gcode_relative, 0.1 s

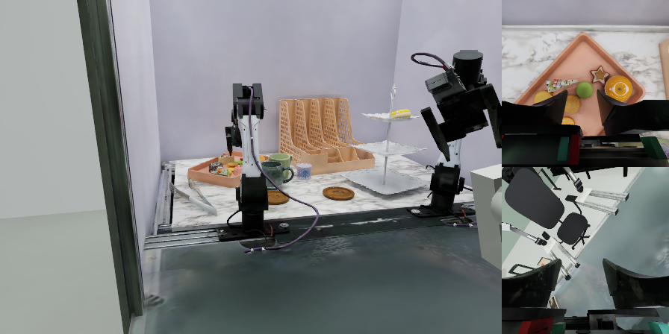R -282 -91 297, -76 56 -34, 65 61 -45, 88. L 589 245 77, 77 2 -64, 2 -100 0, 62. Camera -875 492 478, 93 -19 -30, -20 -98 0

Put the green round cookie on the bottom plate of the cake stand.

T2 G91 G1 X-0.8 Y0.2 Z-8.8 A0.0 B0.5 C0.2 S63.0
